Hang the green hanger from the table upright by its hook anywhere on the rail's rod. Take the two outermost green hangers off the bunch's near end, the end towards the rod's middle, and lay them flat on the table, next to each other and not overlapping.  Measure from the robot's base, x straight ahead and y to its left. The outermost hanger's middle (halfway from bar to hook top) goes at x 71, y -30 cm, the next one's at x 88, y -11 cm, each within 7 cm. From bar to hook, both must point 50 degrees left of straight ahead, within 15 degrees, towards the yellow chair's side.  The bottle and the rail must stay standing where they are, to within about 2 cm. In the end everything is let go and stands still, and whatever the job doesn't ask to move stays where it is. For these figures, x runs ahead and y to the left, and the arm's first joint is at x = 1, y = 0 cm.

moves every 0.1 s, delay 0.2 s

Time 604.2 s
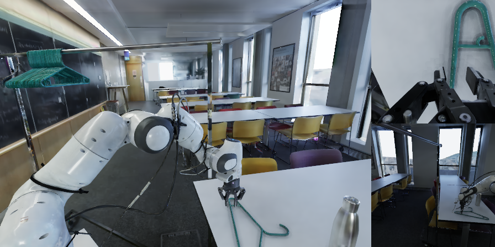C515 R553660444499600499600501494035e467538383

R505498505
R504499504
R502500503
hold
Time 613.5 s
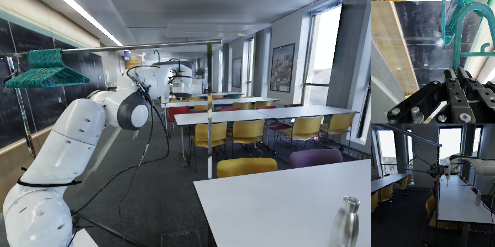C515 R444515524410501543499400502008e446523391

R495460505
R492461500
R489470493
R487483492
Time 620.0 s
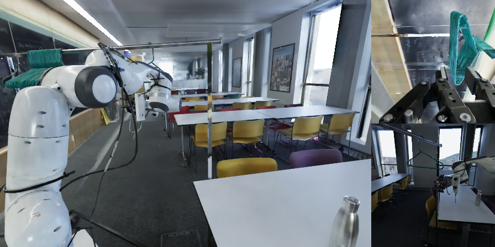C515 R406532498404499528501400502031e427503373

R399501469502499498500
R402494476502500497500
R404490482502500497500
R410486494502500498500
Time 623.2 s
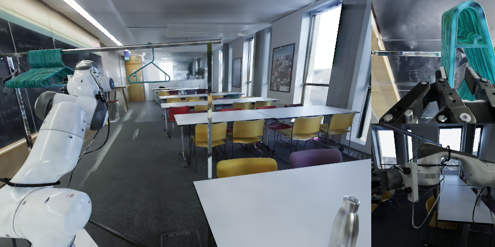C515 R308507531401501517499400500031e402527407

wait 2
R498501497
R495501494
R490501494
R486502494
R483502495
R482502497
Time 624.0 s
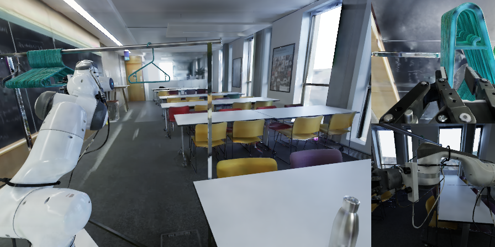C515 R308506531401501516499400500031e402527407

R484502500
R485502503
R489502505
R493502506
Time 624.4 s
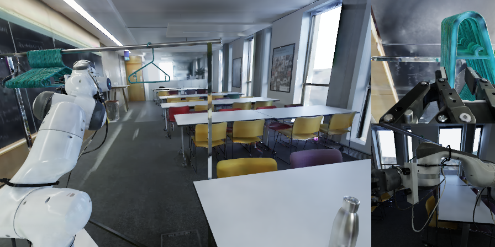C515 R304506528401501514499400500031e400527406

R495501507500503500500
R497500507500503500500
R497500507500503500500
R497500506500503500500
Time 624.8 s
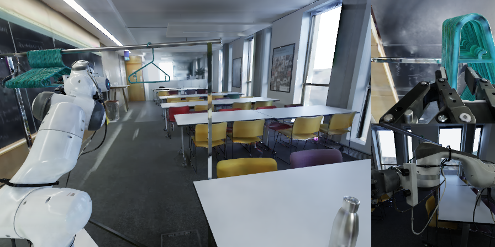C515 R302507528401501514499400500031e400527407

R496500505
R497500503
R498500502
hold
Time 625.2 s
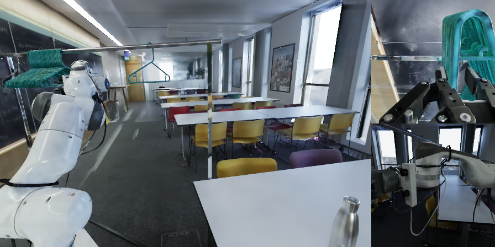C515 R302507529401501516499400500031e399527407

hold
hold
R501500500500500500468
R501500499500500500468
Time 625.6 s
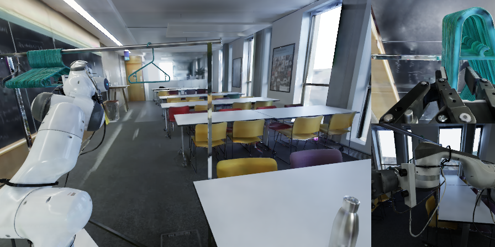C515 R301507530401501517499400500031e399528407

R500499499500500500472
R500499499500500500481
R500499499500500500491
R500500499500499500492
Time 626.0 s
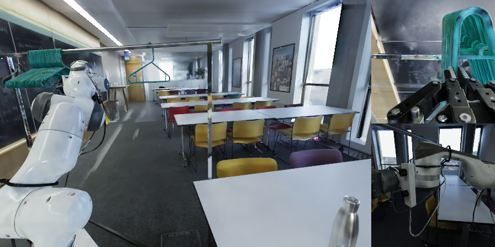C515 R301507530401501517499400500009e399528407

R505499498500499500492
R511498497
R518493495
R525489493
R527479491
R525472489
R518471488
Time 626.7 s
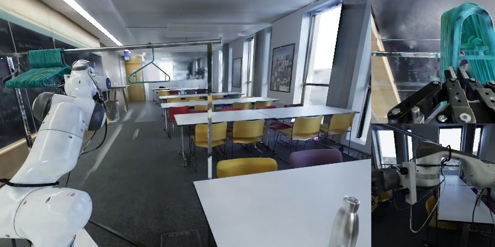C515 R305505531402501518499400500008e400527407

R512474488
R507484490
R504492491
R503497493
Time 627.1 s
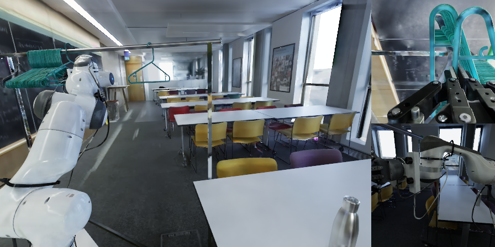C515 R310498530402500518500400500008e402526406

R503499493
R503499493
R503499493
R503498494
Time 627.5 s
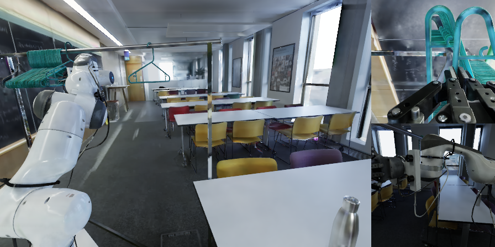C515 R311497530402500518500400500008e402525406

R503498496
R502499497
R501501498
R500502499
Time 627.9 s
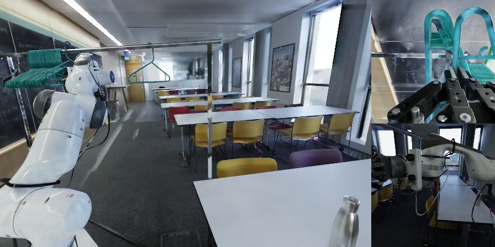C515 R311496529401500516499400500008e402525405

R499503500
R499503500
R499503493
R500501486
R500500470
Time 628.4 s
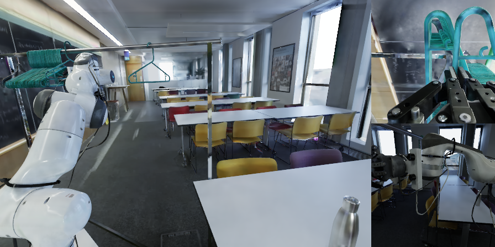C515 R311496528401501516499400500008e402525405

R500497455
R501498443
R501502436
R504510442500504497492
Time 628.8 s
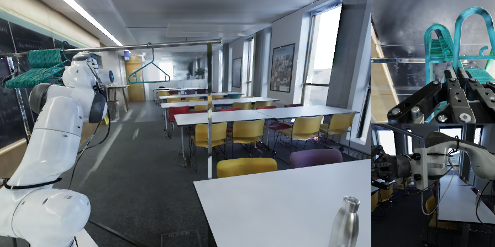C515 R311496521401500515500400501008e405518398

R507516450498506495492
R514525466495508492492
R520529479493510490492
R530537489489513488492
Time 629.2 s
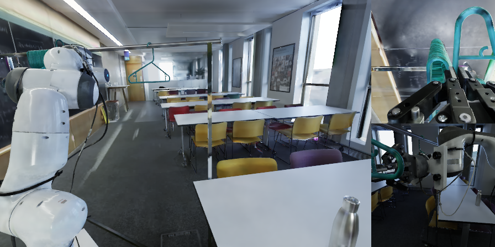C515 R312497507401504516497400504008e407505382

R538542497485516486492
R549551496482519482492
R557555493480520480492
R564557487480520479492
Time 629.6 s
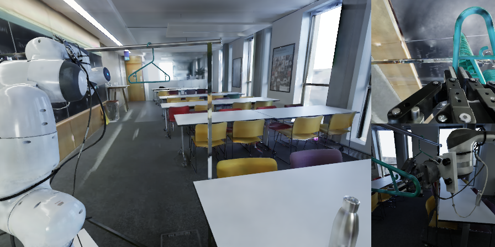C515 R322509503405519525485403517008e405500370

R569557482481520479492
R572556478482519481492
R574556475483518482492
R575555471484516483492
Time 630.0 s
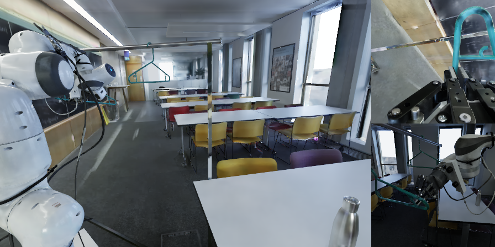C515 R339525501416542533471412538008e403497361

R576554468485514484492
R576552465486513485492
R576551464486512485492
R576549462487511486492
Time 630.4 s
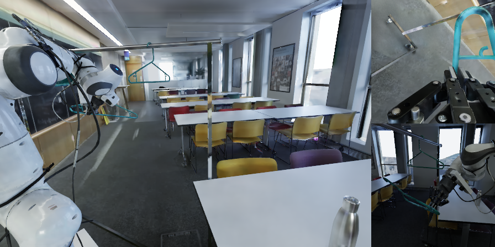C515 R367546494434565537464429561008e400495350

R576548462488510487492
R576547462488509488492
R577546462489509488492
R578545462489508488492
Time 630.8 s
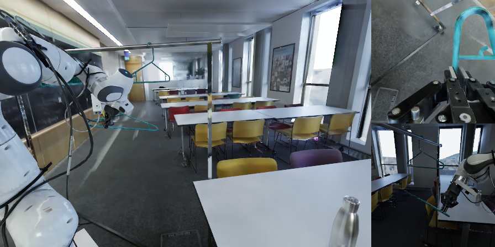C515 R394564483449579534464445575008e398495345

R578544463490508489492
R579543464491507489492
R580543465491507489492
R582543466492506489492
